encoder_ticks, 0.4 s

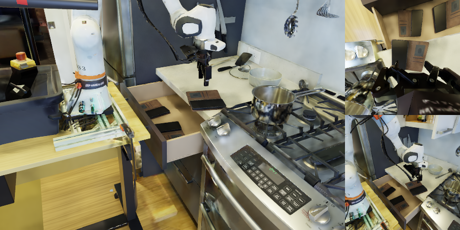R joints -8 10 -6 -139 4 151 -4, 485 -124 106, 2 -1 -100, 23 97 -1, 88. Camera -135 -1142 638, 35 78 -52, 91 -41 0
1962,2164,1978,470,2088,3768,2001,88

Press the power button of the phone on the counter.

1921,2270,1972,545,2110,3785,1968,88
